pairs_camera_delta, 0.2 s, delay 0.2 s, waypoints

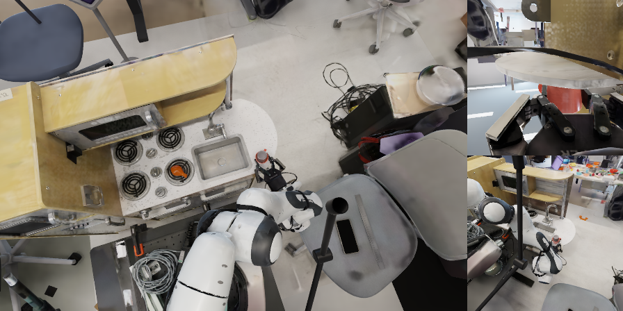R 124 11 1088, -48 -83 29, -88 46 -14, 55. Camera 1070, 0 -29 -96

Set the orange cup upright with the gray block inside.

position x=-1 y=+1 z=+0 rotation rx=-0.3 ry=+0.4 rz=+0.3 grip=+17
